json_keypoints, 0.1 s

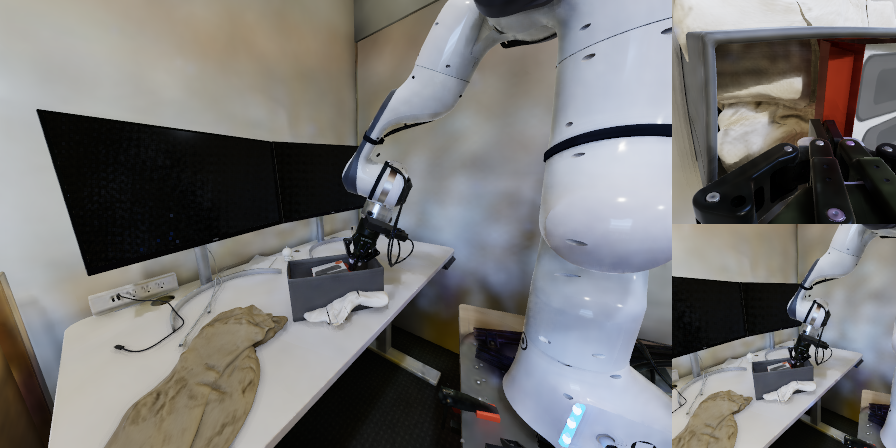R 442 -189 110, 33 26 -91, 70 57 42, 5. Camera 184 417 407, 45 -87 -22, -89 -45 -4
{"arm": {"points": [402.1, -220.2, 218.2, 433.5, -196.0, 104.3, 451.0, -181.7, 114.8]}}

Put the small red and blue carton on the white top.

{"arm": {"points": [402.6, -221.2, 218.2, 430.7, -198.4, 102.6, 453.8, -179.7, 116.6]}}
